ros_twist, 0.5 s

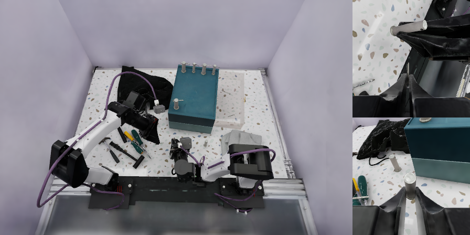R 182 9 138, 98 20 -3, 19 -96 -18, 13. L 165 83 171, -14 -76 -63, -66 -40 63, 2. Camera -184 -15 979, 50 2 -87, 2 -100 -1

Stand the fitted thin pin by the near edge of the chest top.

right_twist: {linear: {x: 0.001, y: -0.001, z: 0.000}, angular: {x: 0.00, y: 0.00, z: 0.00}}
right_gripper: {position: 0.000}
left_twist: {linear: {x: 0.022, y: -0.030, z: 0.009}, angular: {x: -0.02, y: 0.16, z: -0.13}}
left_gripper: {position: 0.000}
